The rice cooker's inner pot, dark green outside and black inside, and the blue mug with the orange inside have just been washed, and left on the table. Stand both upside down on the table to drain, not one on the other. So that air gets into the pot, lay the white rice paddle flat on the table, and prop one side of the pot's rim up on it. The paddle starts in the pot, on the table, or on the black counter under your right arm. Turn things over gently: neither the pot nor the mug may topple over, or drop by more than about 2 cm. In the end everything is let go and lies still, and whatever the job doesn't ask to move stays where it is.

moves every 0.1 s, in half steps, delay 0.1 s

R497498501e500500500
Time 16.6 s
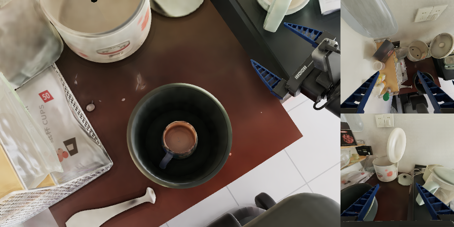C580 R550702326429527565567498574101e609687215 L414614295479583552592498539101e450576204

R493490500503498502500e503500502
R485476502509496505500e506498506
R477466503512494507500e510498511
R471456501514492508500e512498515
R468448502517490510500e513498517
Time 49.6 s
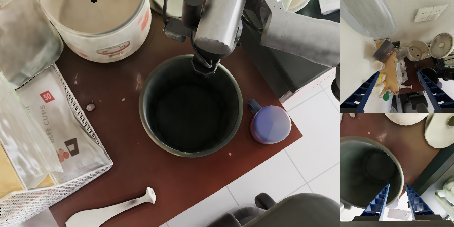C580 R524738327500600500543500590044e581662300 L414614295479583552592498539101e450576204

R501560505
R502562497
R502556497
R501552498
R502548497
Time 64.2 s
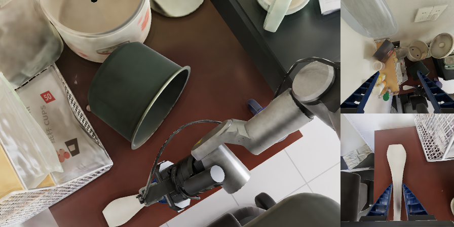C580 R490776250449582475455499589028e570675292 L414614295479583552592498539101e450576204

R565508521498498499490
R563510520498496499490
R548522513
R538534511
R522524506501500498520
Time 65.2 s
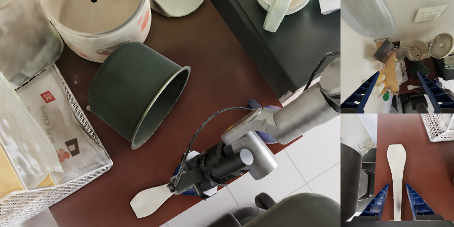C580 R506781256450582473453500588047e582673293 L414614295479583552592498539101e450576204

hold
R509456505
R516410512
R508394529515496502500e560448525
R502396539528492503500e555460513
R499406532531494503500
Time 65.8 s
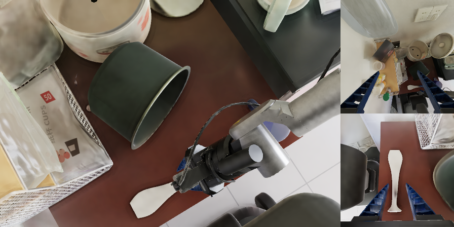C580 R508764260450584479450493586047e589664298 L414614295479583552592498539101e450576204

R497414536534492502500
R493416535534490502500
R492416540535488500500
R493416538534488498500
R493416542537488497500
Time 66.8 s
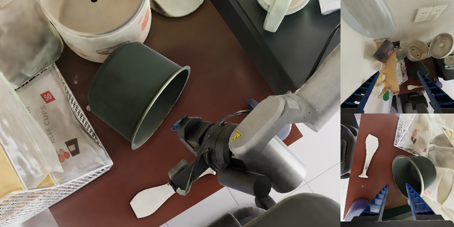C580 R505725284456587522435452559047e585645306 L414614295479583552592498539101e450576204

R477476542510498499500
R480480537507500500500e496492502
R484486535505498499500e497494501
R484488535507500500500
R488490528505500499500
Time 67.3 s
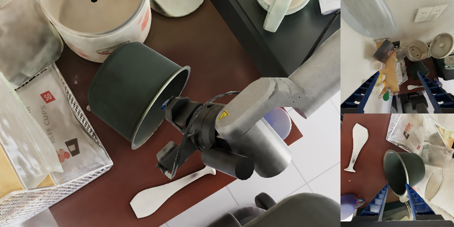C580 R500720294456586527432449553047e582641307 L414614295479583552592498539101e450576204

R487490520
R489490519504500500500
R492492516
R494496513
R493496512
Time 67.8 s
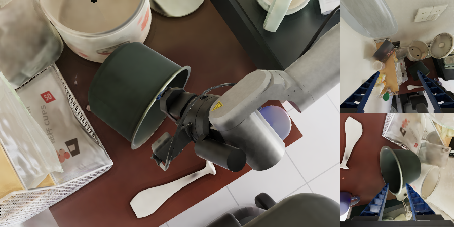C580 R498718298457585530432448551047e581639307 L414614295479583552592498539101e450576204

R493494512503500499500
R494494513
R494496510
R496498507
R498498503
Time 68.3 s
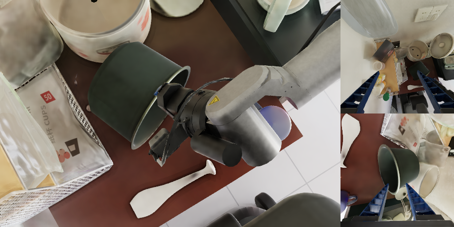C580 R497717300457585530431448550047e581638307 L414614295479583552592498539101e450576204

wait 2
R490516508
R483532513
R484542511
R484544511
R491528506501500498460
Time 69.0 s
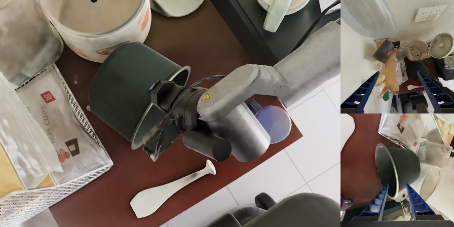C580 R493723303457585531432447550047e578641307 L414614295479583552592498539101e450576204

R500512500501500498460
R501502498500500500468
R503502499500500500488
R503504499498500499493
R503504499498500499493
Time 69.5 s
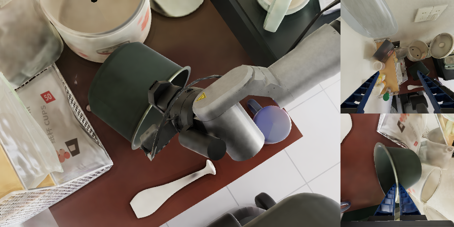C580 R492725303457585531431447549008e578643307 L414614295479583552592498539101e450576204

R503504499498502499493
R528504482505500508493
R550506465511498516493
R550508460511498513493
R551512459509498512493
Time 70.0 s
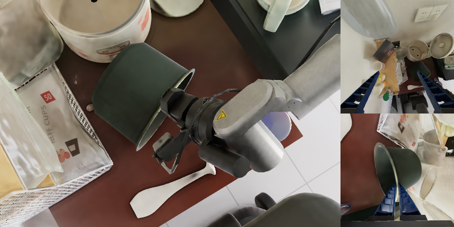C580 R497725300450579536436438546008e584647305 L414614295479583552592498539101e450576204

R558516456511498516493
R552518461508498514493
R552524461507498511493
R557530457509498512493
R553530460504500509493e563542454
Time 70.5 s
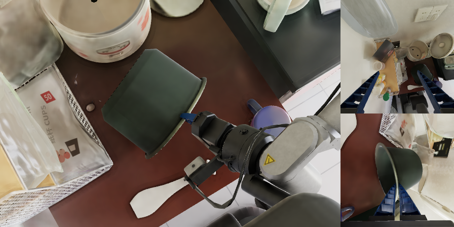C580 R508727292437565543446424536007e597657299 L414614295479583552592498539101e450576204

R553538462505500508494e565540448
R555544463507500511494
R551542466505498508494
R548544468505498503494
R547546470506498506495e545524445
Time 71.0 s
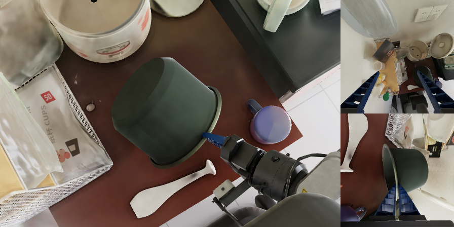C580 R520734283430555546455416531006e611665288 L414614295479583552592498539101e450576204

R541544471e544520447
R543548475503500502496
R537548478506498506496
R532546478505498503496
R530548478504498505497e514524457
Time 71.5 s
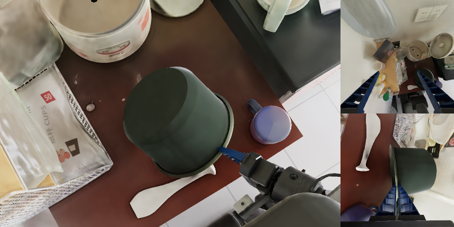C580 R530745276427549547459413527004e617671277 L414614295479583552592498539101e450576204

R530556478505498508497e512530449
R529552483
R524552484505498503497
R521556485508498510498
R517546487506498506498
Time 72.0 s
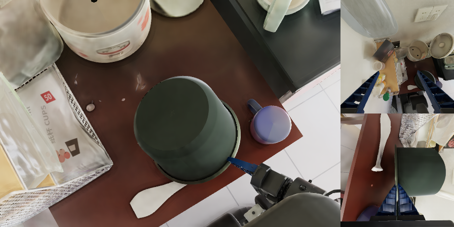C580 R536758271423542548465409523003e617678268 L414614295479583552592498539101e450576204

R513544489503498502498
R512550491504498505497e483532455
R512550491505498503497e482532454
R512544496504500500497
R507534497
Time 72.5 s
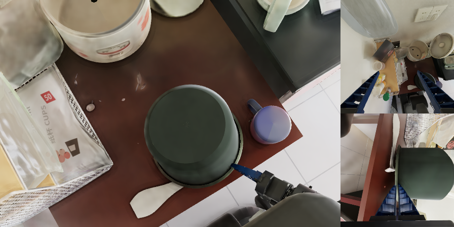C580 R540770268421537548469407520004e612687258 L414614295479583552592498539101e450576204

R504532498503498502497
R502532497
R502532497503498502497
R501520498
R500512500
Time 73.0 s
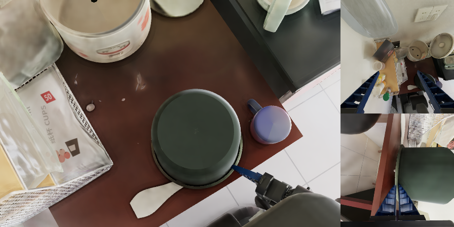C580 R541777268419534549471406518005e605692252 L414614295479583552592498539101e450576204

R500506500501500498514
R500504500501500498507
hold
hold
hold
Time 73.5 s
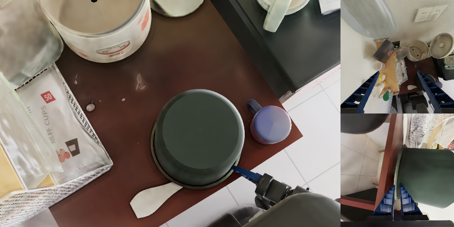C580 R541779268420534549471406518012e604693250 L414614295479583552592498539101e450576204

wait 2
R517500492
R533498480
R542470477
R542440481
R541418490e585438533
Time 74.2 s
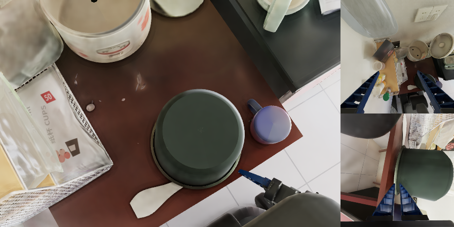C580 R547775265420534549470406517012e609691250 L414614295479583552592498539101e450576204

R535408493e582432531
R522444499
R507484500
hold
hold
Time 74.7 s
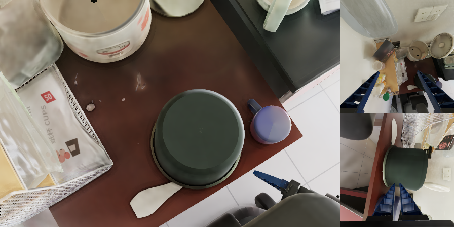C580 R552761263420534549470406517012e621681256 L414614295479583552592498539101e450576204

hold
R500498500500500500540
R500498500500500500540
R500500500500500500540
R500500500500500500540
R500500500500500500540
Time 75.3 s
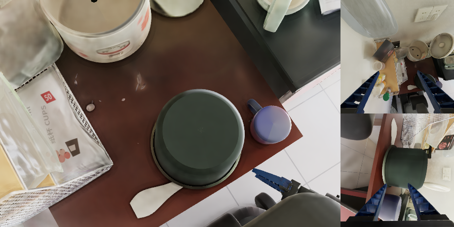C580 R552761263420534549471406517058e622681256 L414614295479583552592498539101e450576204

R500500500500500500526
R500500500500500500511
hold
hold
hold
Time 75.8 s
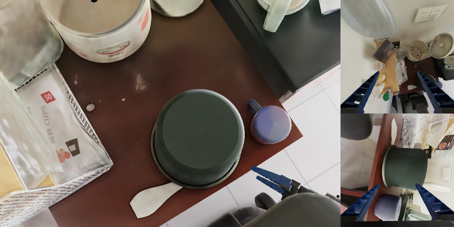C580 R552761263420534549471406517100e622681256 L414614295479583552592498539101e450576204

hold
hold
hold
hold
hold
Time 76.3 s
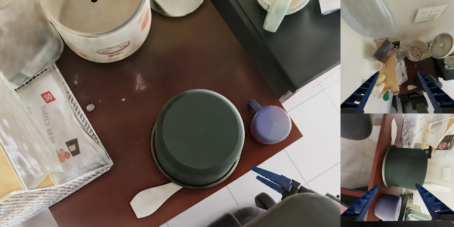C580 R552761263420534549471406517100e622681256 L414614295479583552592498539101e450576204

hold
hold
hold
hold
hold
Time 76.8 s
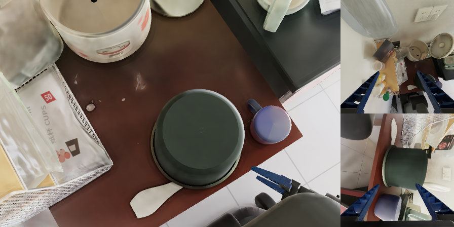C580 R552761263420534549471406517100e622681256 L414614295479583552592498539101e450576204

done
